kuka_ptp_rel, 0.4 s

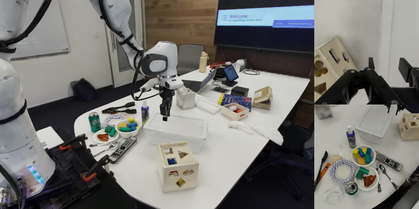R joints 5 27 -15 -124 9 149 48, 554 -102 210, -2 -1 -100, 91 42 -2, 44. Camera 0 -570 635, 65 62 -44, 69 -73 -1

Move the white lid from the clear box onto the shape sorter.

PTP_REL {A1 -3.19, A2 6.29, A3 1.75, A4 4.00, A5 1.30, A6 2.14, A7 -2.50}
GRIP(43.8)
